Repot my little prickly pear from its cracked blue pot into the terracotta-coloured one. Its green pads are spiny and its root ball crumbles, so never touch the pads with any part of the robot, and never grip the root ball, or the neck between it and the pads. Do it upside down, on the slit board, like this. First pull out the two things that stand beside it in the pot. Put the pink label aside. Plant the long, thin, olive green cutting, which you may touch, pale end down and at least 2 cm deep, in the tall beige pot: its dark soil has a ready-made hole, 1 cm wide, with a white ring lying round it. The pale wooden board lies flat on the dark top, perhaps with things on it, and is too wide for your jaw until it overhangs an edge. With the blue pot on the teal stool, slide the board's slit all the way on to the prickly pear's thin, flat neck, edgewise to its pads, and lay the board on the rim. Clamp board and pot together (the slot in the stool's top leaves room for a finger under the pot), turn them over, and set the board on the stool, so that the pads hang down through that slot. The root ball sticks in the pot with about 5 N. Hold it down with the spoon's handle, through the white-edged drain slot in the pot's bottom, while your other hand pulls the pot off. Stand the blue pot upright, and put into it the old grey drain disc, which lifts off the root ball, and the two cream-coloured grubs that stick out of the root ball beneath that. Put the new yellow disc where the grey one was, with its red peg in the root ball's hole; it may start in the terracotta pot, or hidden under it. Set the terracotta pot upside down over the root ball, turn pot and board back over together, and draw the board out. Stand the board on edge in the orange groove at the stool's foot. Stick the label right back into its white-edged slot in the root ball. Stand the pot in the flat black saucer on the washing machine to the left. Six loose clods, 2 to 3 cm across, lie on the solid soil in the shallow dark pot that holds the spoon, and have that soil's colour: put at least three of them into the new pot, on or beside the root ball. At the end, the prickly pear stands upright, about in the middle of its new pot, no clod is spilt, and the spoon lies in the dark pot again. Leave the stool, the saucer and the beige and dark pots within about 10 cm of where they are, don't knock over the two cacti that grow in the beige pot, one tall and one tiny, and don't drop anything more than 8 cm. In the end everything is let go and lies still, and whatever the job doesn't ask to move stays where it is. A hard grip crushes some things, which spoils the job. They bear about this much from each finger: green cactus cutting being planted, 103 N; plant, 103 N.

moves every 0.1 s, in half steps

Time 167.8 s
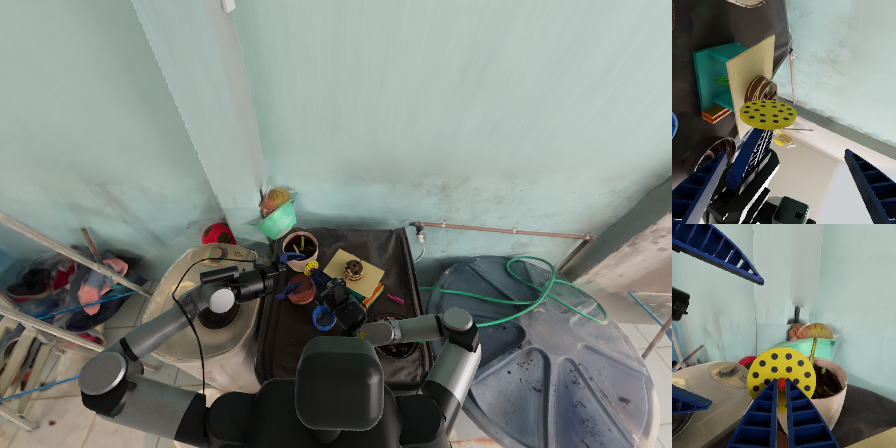C549 R484712376434489574575496566007e595698316 L478699368577536553510412546101e383671280

R506488500525482515494
R507486499525482512494
R509484497525482512494
R509482497524482513494
R509482497524480513494
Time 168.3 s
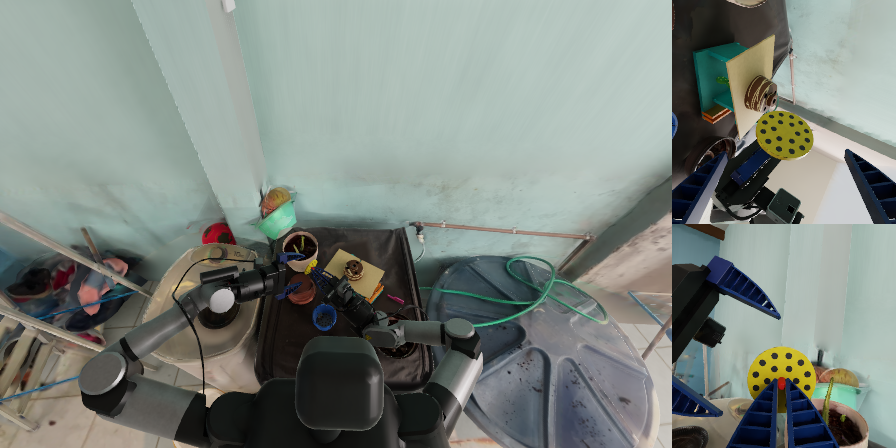C549 R485705373424463554561488578007e598706312 L478699368577536553510412546101e383671280

R506480494525480515494
R504492502515490507494
R501502504
hold
hold
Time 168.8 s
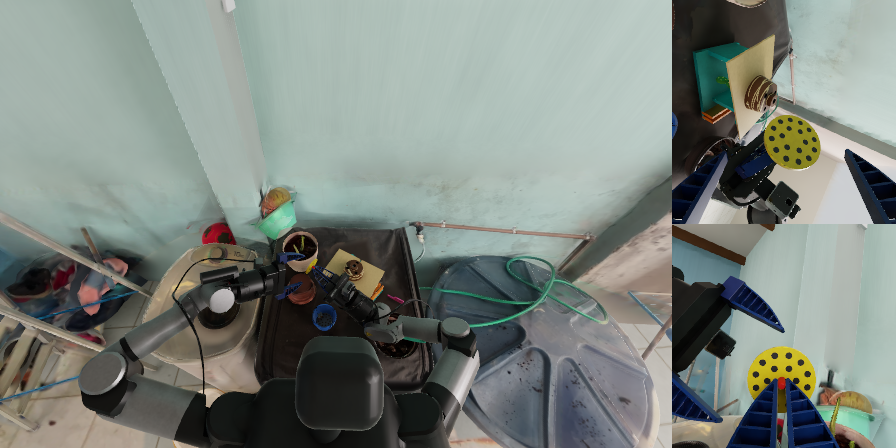C549 R485704373423455545557484581006e596707313 L478699368577536553510412546101e383671281

hold
L513502507513506507500
L525506515524512516500
L521504510515508510500
L518502510514508509500
L518502513517508512500
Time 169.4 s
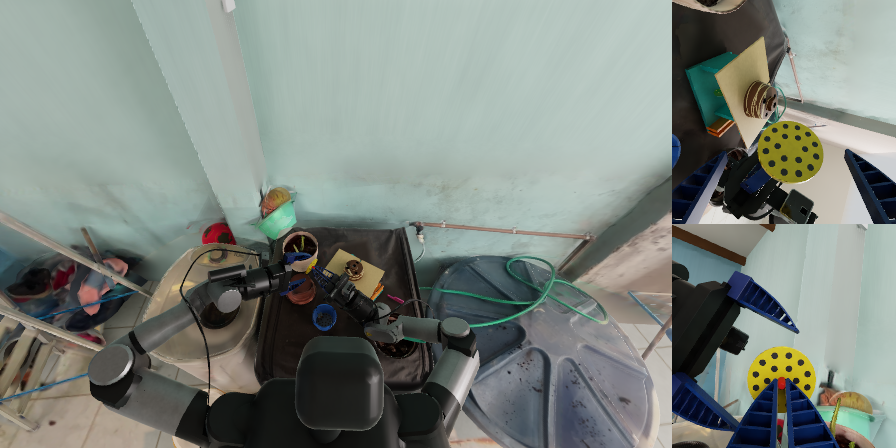C549 R485704373423455545557484581006e596707313 L482701371577536553522407531101e384673285

L519504512515508510500
L511502506510504505500
L508502506508504506500
L511502506510504507500
L513502505508504506500
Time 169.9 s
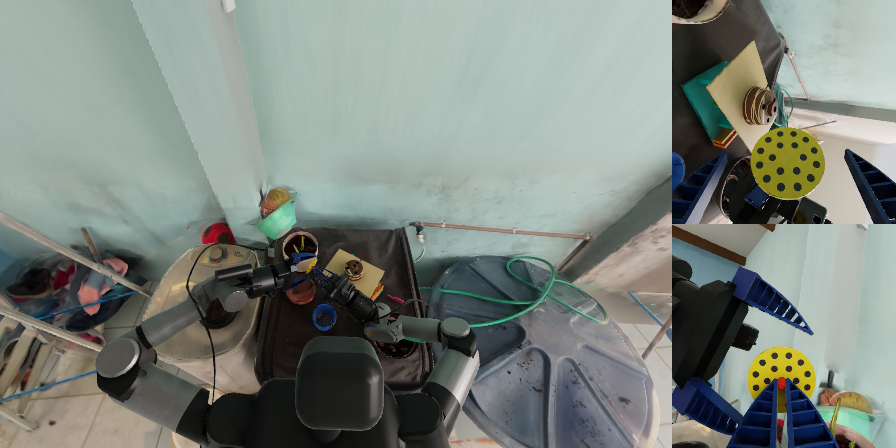C549 R485704373423455545557484581006e596707313 L485701372577536553529407521101e386674289

L510502505507504504500
L510502505507504504500
L508502506508504506500
L508500506507504504500
L504500504
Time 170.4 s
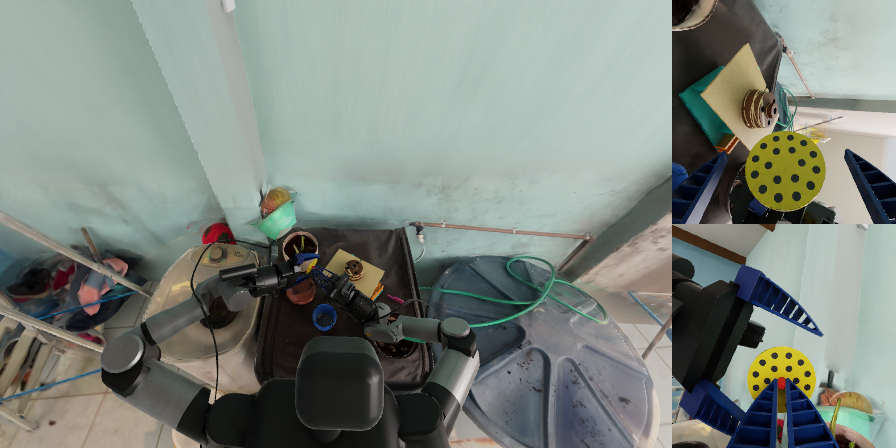C549 R485704373423455545557484581006e596707313 L488702373577536553534407514101e387674291

hold
hold
hold
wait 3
L500502500501498501473
L500504500501498501473
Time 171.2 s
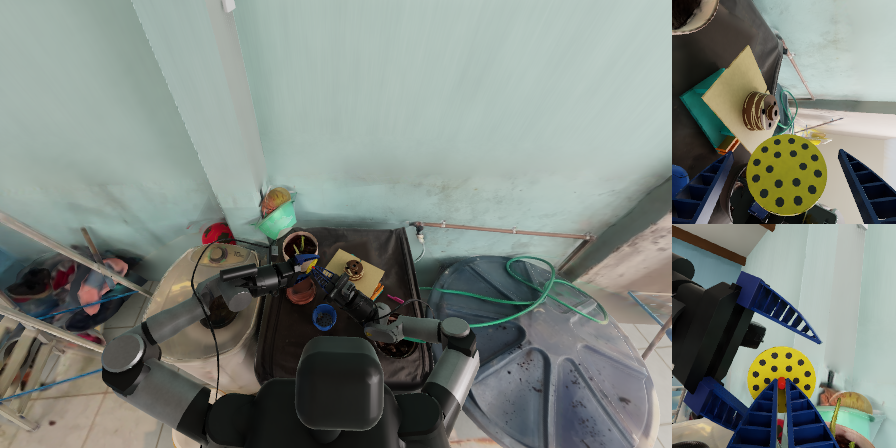C549 R485704373423455545557484581006e596707313 L488702374577536553534407514084e387674291

L503500497503500500460
L500498500503500500460
L500502500500500500460
L500502500500498500460
L500502500500498500460
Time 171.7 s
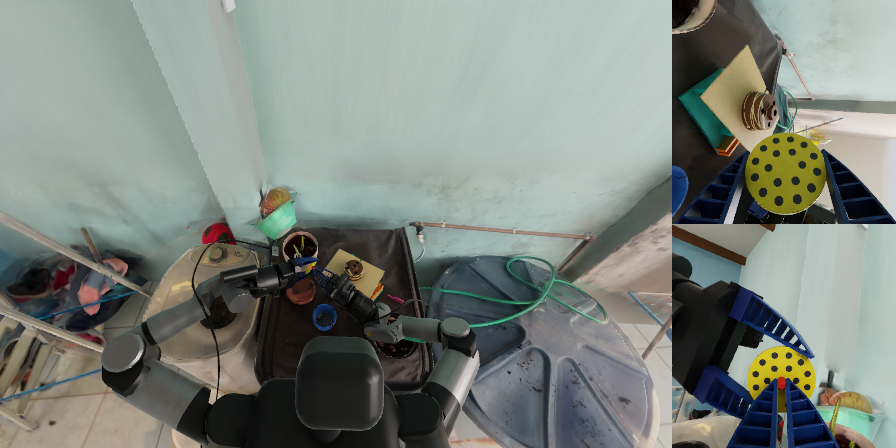C549 R485704373423455545557484581006e596707313 L488702374576535554534407513061e387674291

L500500500501500501460
hold
hold
hold
hold
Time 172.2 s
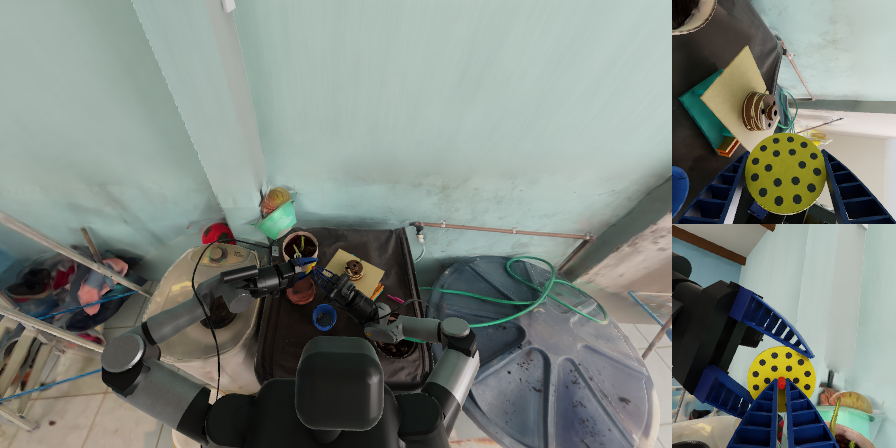C549 R485704373423455545557484581006e596707313 L488702374576536554534407513061e387674291

R500500500500500500520
R500500500500500500520
R500500500500500500514
hold
hold
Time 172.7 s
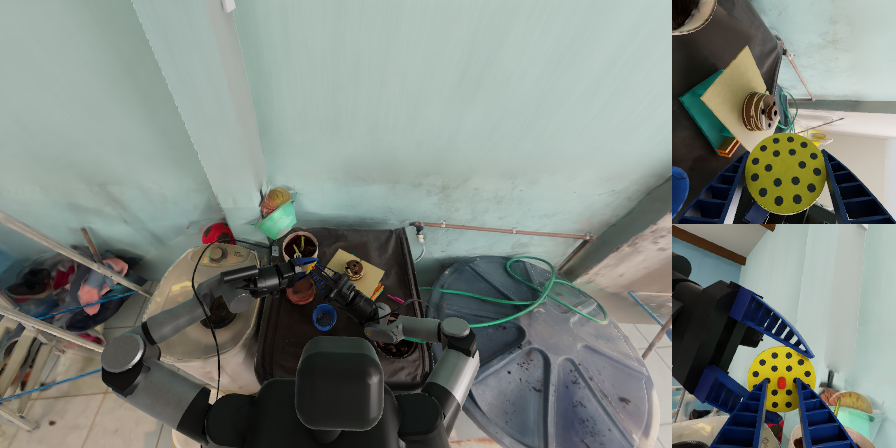C549 R485704373423455545557484581025e596707312 L488702374576536554534407513061e387674291

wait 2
R528504492493506501500
R557510487487512504500
R544510488489508503500
R534504507483512505500
R539496521476522509500
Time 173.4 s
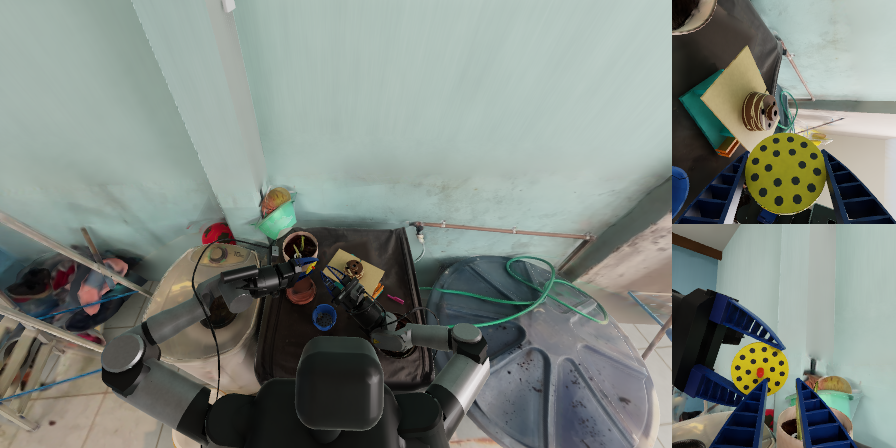C549 R496705374430459559566496575025e602705307 L488702374576536554534407513061e387674291

R543494522471524511500
R543492522473522512500
R543492522474522513500
R543494520473522515500
R542494518474522516500
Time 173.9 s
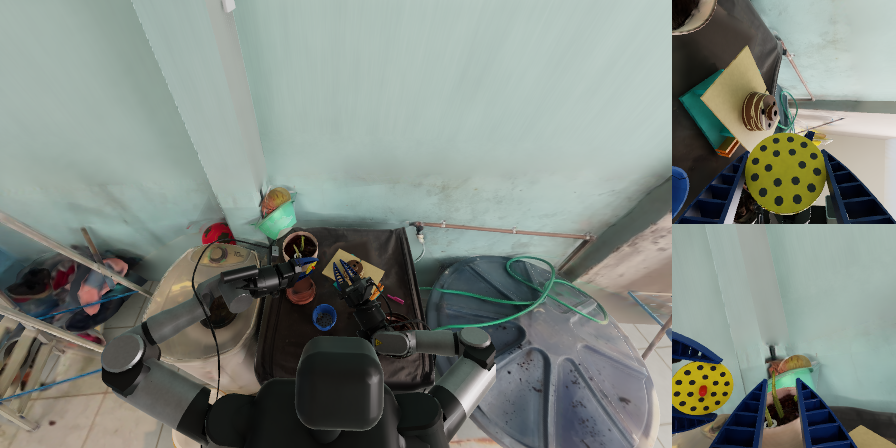C549 R508704380450470581579522557025e605704305 L488702374576536554534407513061e387674291

R543492520475522518500
R542494521475520518500
R539494518475520518500
R542496518477520519500
R539494515478520521500
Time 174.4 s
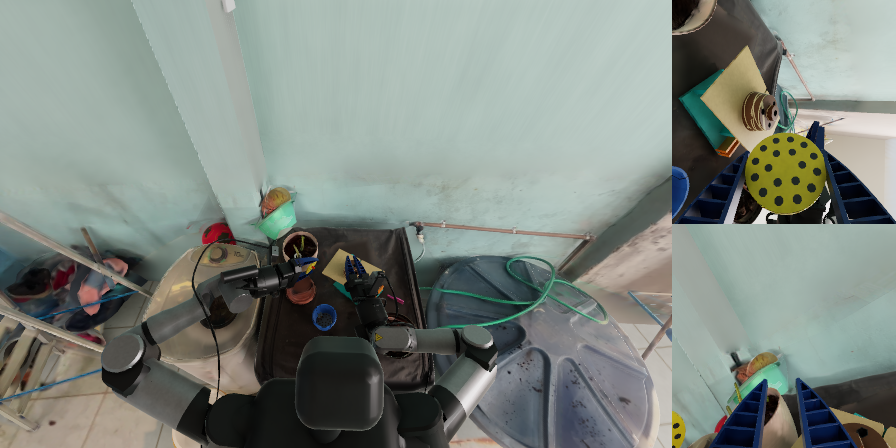C549 R520704386472485595583546532025e605702306 L488702374576536554534407513061e387674291

R539498515477520522500
R538498514477518522500
R539500515477516522500
R539498512478516523500
R541500511478518523500
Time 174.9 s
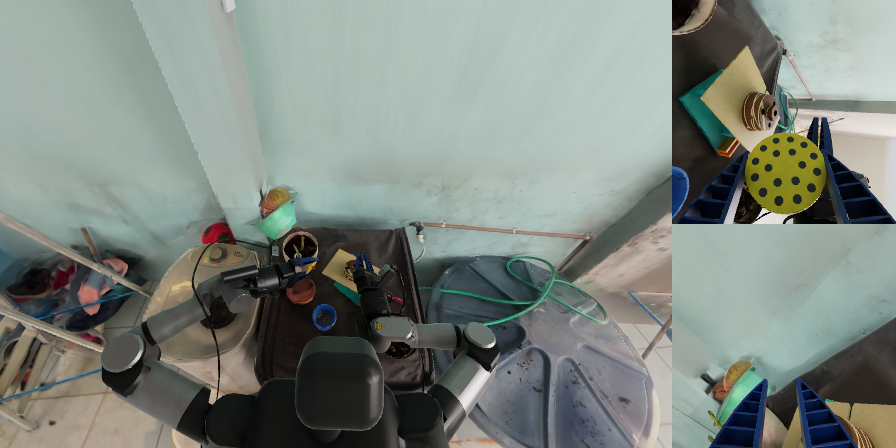C549 R530706390489504599574567505025e604700308 L488702374576536554534407513061e387674291

R539502510477518525500
R539504510478516526500
R539504510480516525500
R542510510477516525500
R541510508478516526500
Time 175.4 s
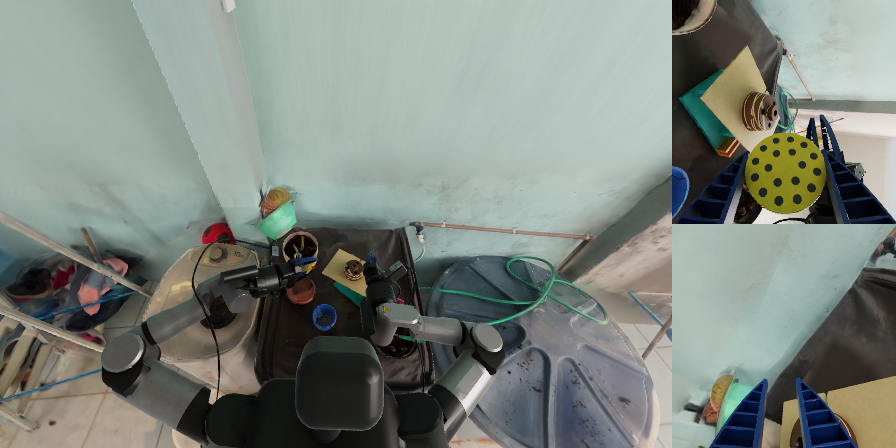C549 R540709391500525597555581479025e605696307 L488702374576536554534407513061e387674291

R539510507478516526500
R538514502478514526500
R540516501478514526500
R538520502477514528500
R537520501477512528500
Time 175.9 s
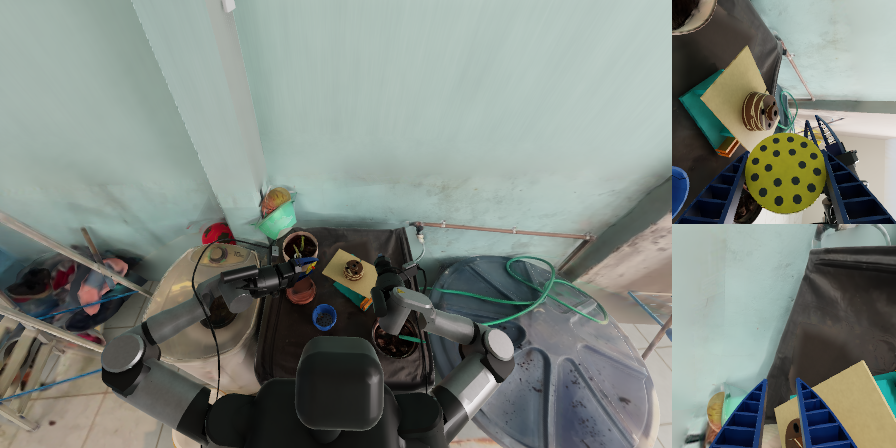C549 R549714391502546589531584455025e609693304 L488702374576536554534407513061e387674291

R537522498478512526500
R537526495475514526500
R536528494475512526500
R536526494477512528500
R536532491477512528500
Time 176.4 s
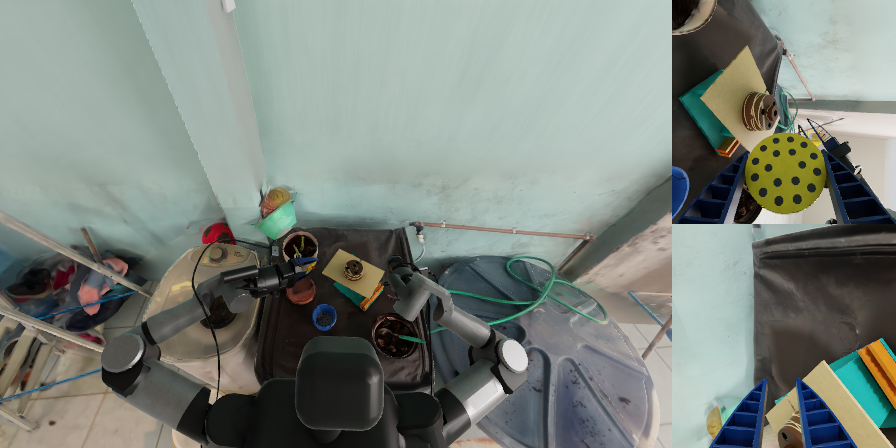C549 R557722389496565576505576435025e613691298 L488702374576536554534407513061e387674291

R534534490475512526500
R533536488475512526500
R533538488475512526500
R533542485474512528500
R532542484474512528500
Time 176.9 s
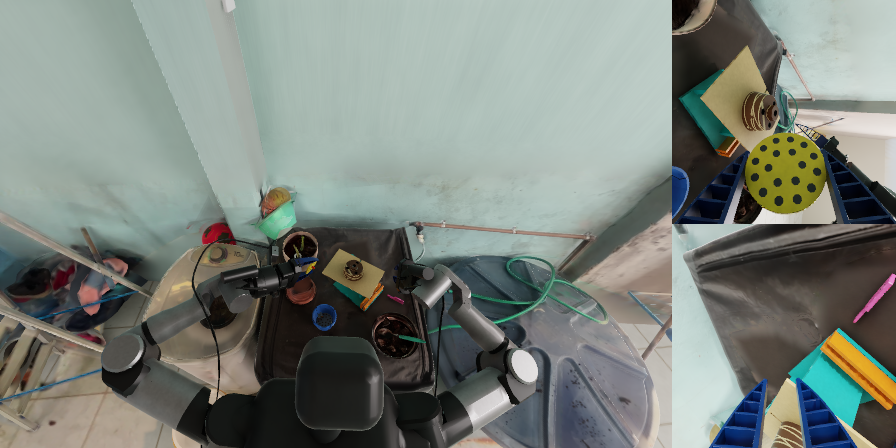C549 R564731385484579559481557420025e616691293 L488702374576536554534407513061e387674291

R532544481475512526500
R530548480475512526500
R529550478475512526500
R527552477475514526500
R528554474475514526500
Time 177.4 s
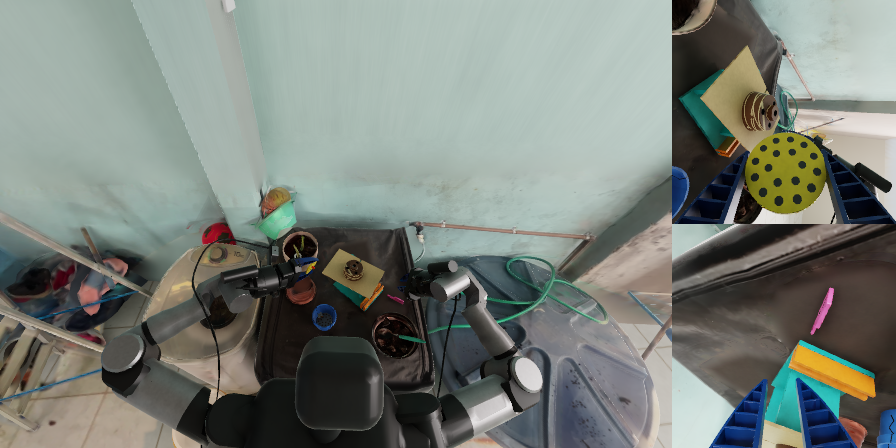C549 R570743379470585543462530413025e618694288 L488702374576536554534407513061e387674291

R523552475477512525500
R520546478480512522500
R516538482484510518500
R512532483488508514500
R509526486491506511500
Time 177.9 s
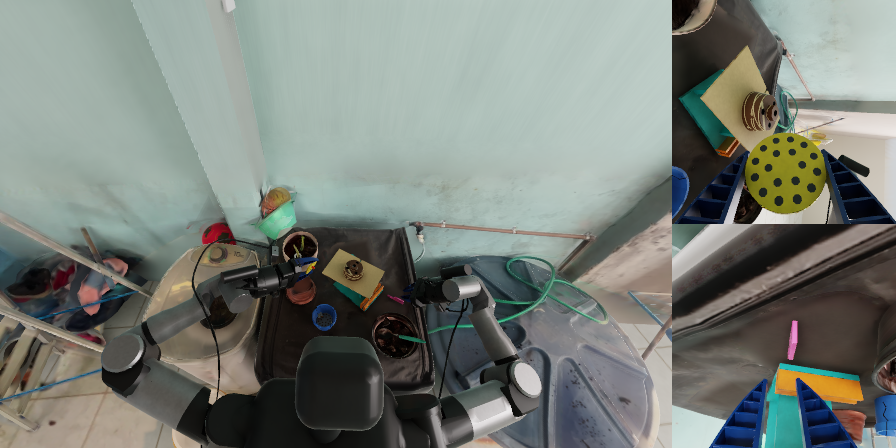C549 R574753374459585534451510413025e619698286 L488702374576536554534407513061e387674291

R506522489493504510500
R506518492494504508500
R504516493494504506500
R504514493494504506500
R503514492494502506500
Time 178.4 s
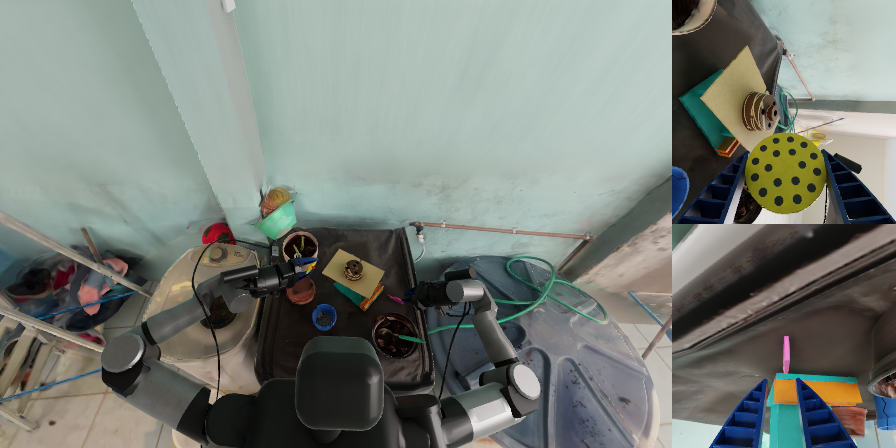C549 R575756373454583531448503415025e619700285 L488702374576536554534407513061e387674291

R505516490494502506500
R502510493
R500506497
hold
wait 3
R496512501
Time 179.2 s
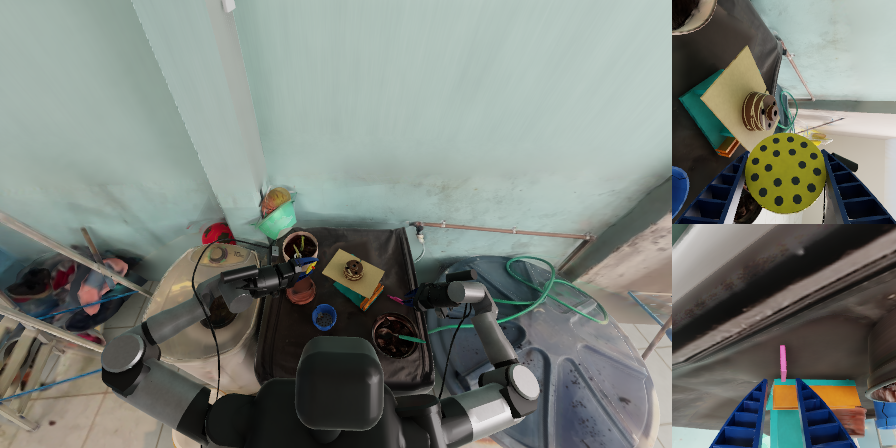C549 R575758372453583530447501415025e619701285 L488702374576536554534407513061e387674291

R493520504501500499500
R491522505
R493512501
R496510501
R496512504501502499500
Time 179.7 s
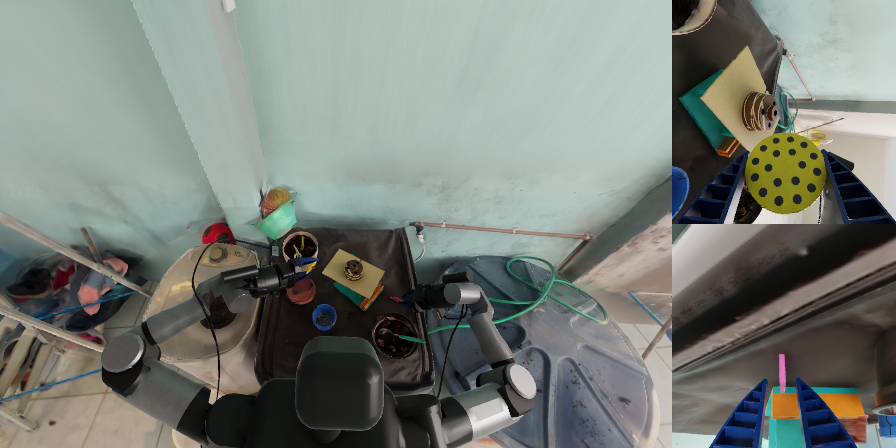C549 R574761373454583531447502415025e618703285 L488702374576536554534407513061e387674291

R494516503
R493514501500500497500
R494514503
R494508503
hold
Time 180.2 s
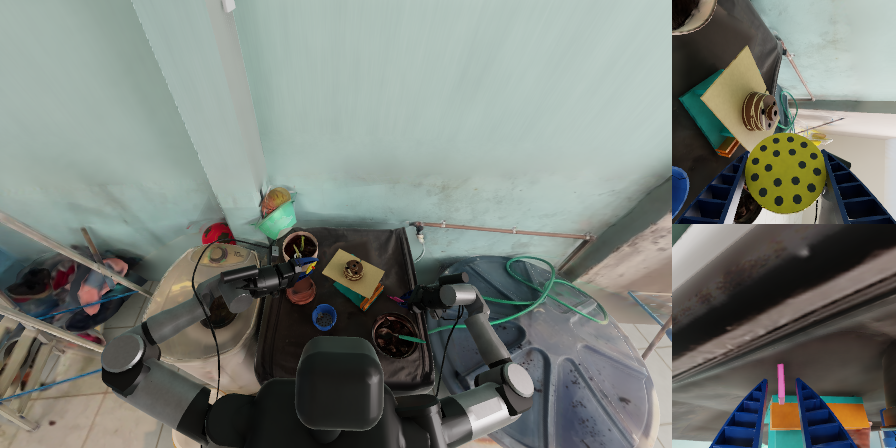C549 R573764373455584531447503415025e618704285 L488702374576536554534407513061e387674291

R501500501501500499475
R501500501501500499475
R501500501500502500488
hold
hold
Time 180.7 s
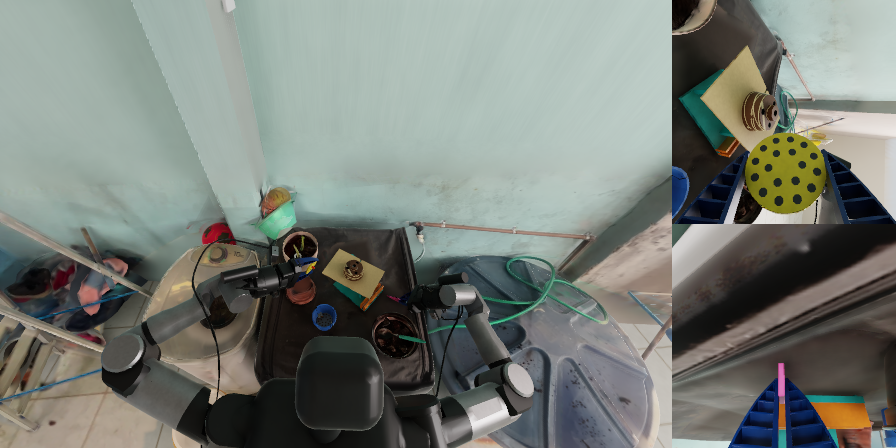C549 R573764373455584531446503416005e618704285 L488702374576536554534407513061e387674291

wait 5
R500460500503496500496
R499418501507492499496
R500426508516482496496
R500462508523472495496
R500482503523472495496
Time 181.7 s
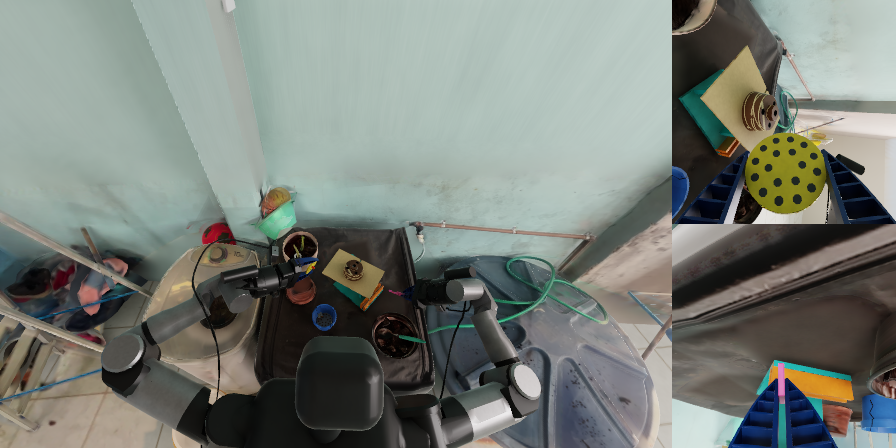C549 R573752374453581534460515409005e619700285 L488702374576536554534407513061e387674291

R500482503523474495496
R498480504524474494496
R498478504524474494496
R500478503526474492496
R500478503526476492496
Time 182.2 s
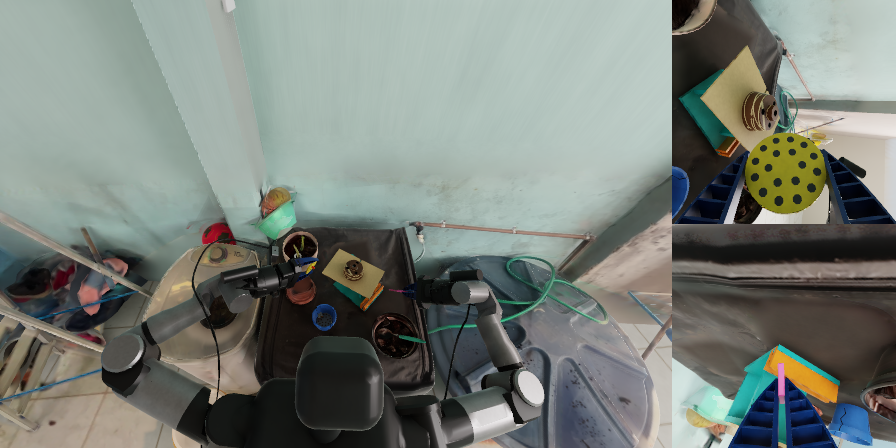C549 R573747375450576540486539409005e620700282 L488702374576536554534407513061e387674291

R500478500526476492496
R500478500526476492496
R500478500526476489496
R499476501526476489496
R497476500527476491496
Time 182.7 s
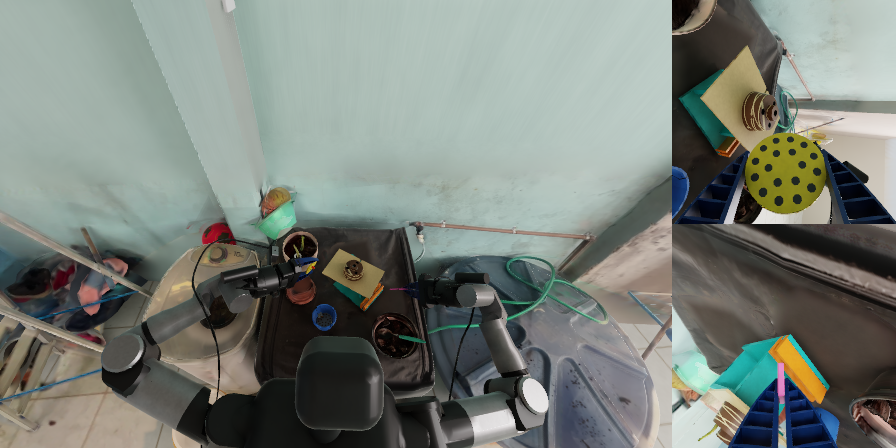C549 R573742375447571546511560420005e621701279 L488702374576536554534407513061e387674291

R499476499527478491496
R499476499526478489496
R497476500526478489496
R497476497526478489496
R497476497527478488496
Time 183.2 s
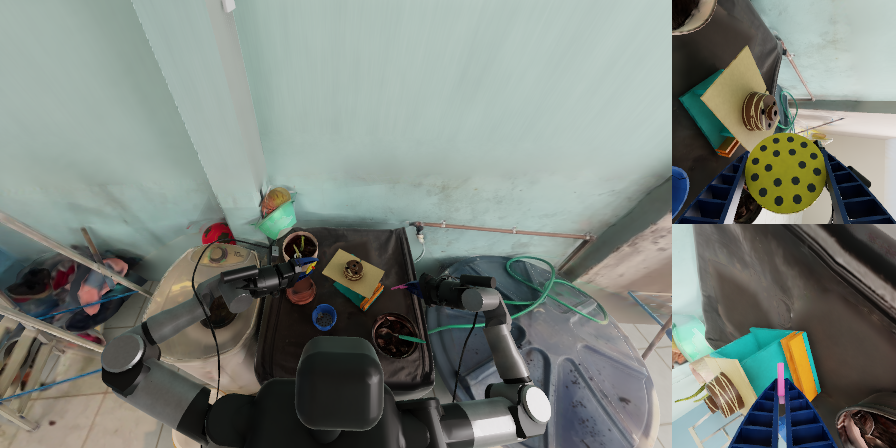C549 R573737374445565551534574442005e621703275 L488702374576536554534407513061e387674291

R497476497527478488496
R497476497527478488496e496522493
R499476496527478488496e494522494
R497474497527478488496
R499476496527478488496
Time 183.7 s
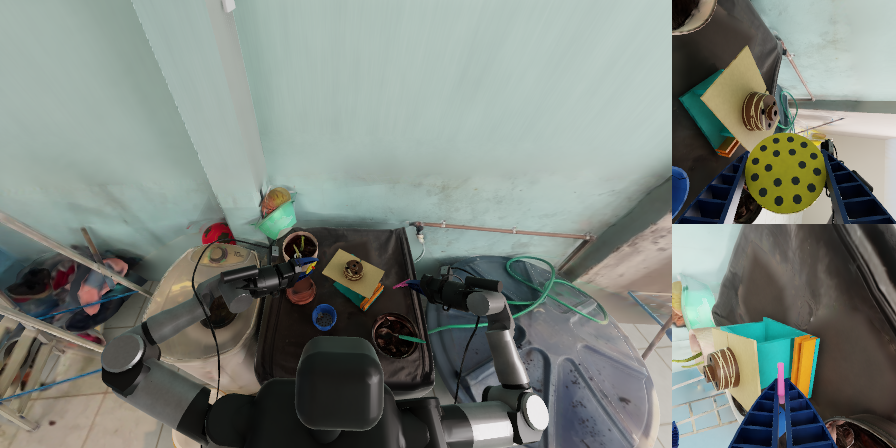C549 R573731374441559556553580471005e621707273 L488702374576536554534407513061e387674291

R499476496527478488496
R499478496524478488496
R496476496526478487496
R497474497527480488496
R496474496527478488496
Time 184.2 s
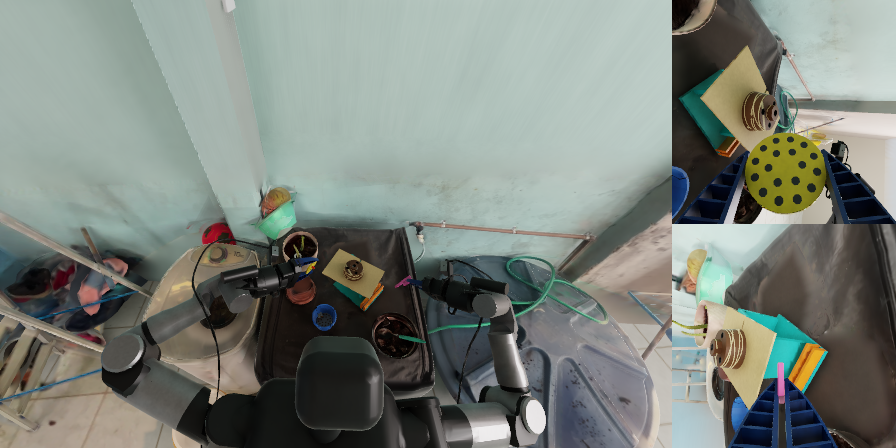C549 R573726373437553557566575503005e620709273 L488702374576536554534407513061e387674291

R497478494526478487496
R499476496527480488496
R497476497527480488496
R499476499526478487496
R499476499527478488496
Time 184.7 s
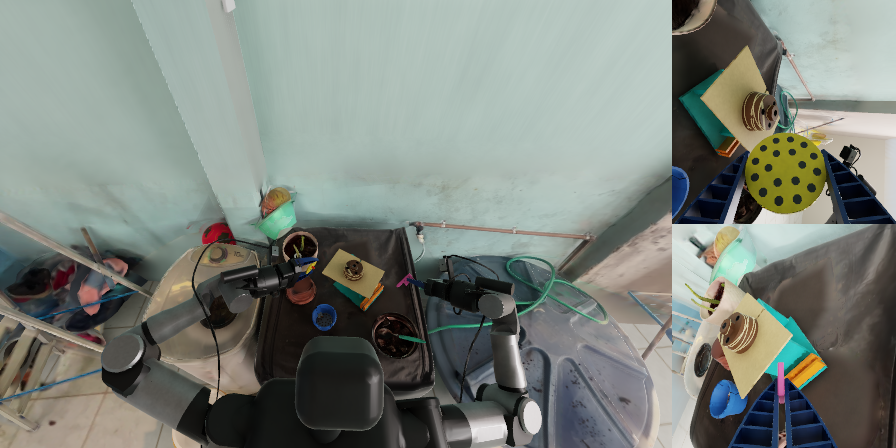C549 R573721372433548556572560534005e619711274 L488702374576536554534407513061e387674291

R499474499527480488496e491516511
R499478496527480488496
R499476499529480487496
R499478499527480488496
R497476497529478487496
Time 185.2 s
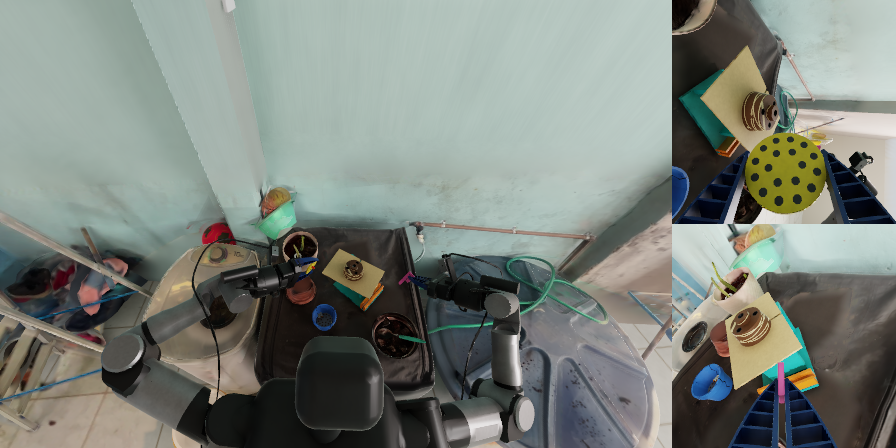C549 R573716371428543555569538561005e618714277 L488702374576536554534407513061e387674291

R499476499529480487496
R497476500527480488496
R496478498527480488496
R496480498529480487496
R499480499529480487496
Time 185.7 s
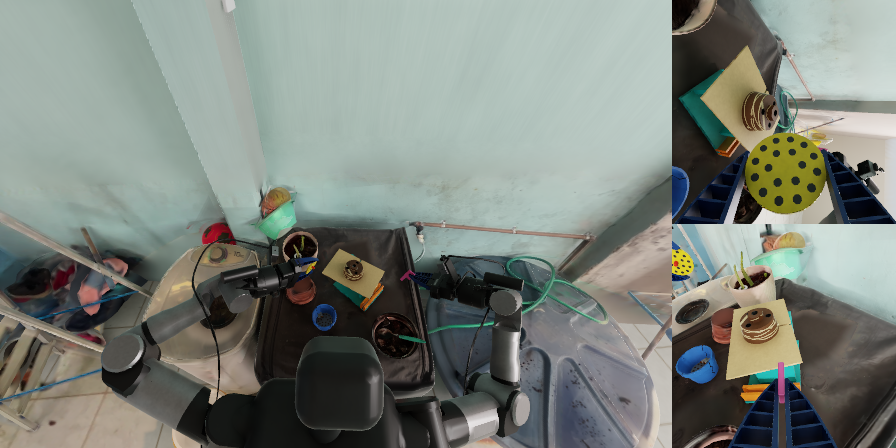C549 R573711371424540552560510580005e617714280 L488702374576536554534407513061e387674291

R499478499527480488496
R497486500516488493496
R497492500
hold
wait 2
L504502499501502501490e500504503
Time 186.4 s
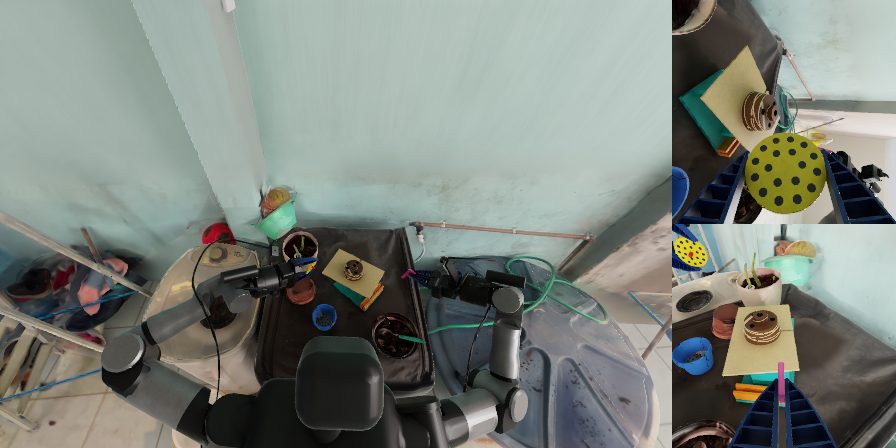C549 R573709371422538550554500584005e616713282 L488702374576536554534407513061e387674292

L517510495507508507490e504508513
L534522490512518516490e512516527
L548530487519526523490e519526540
L558532489526530525490e524534549
L568536488533534526490e531544556
